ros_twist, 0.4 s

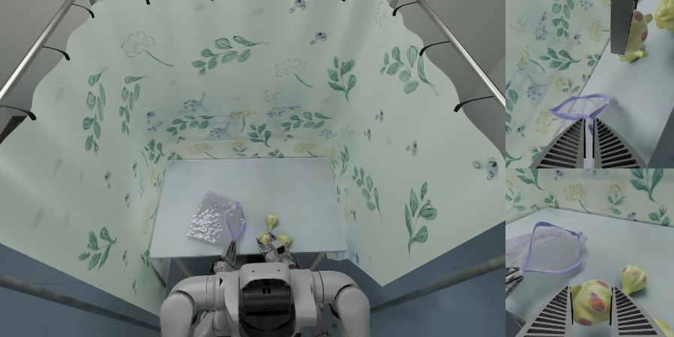R 297 -37 96, 78 34 -53, 40 -92 0, 54. L 288 111 77, 96 -20 -18, -25 -48 -84, 11. Camera -156 47 1321, 57 -3 -82, -4 -100 1

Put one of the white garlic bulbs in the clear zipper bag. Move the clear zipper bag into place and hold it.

right_twist: {linear: {x: 0.001, y: -0.001, z: 0.002}, angular: {x: 0.00, y: 0.00, z: 0.00}}
right_gripper: {position: 0.036}
left_twist: {linear: {x: 0.034, y: -0.003, z: -0.001}, angular: {x: 0.00, y: 0.01, z: -0.12}}
left_gripper: {position: 0.000}
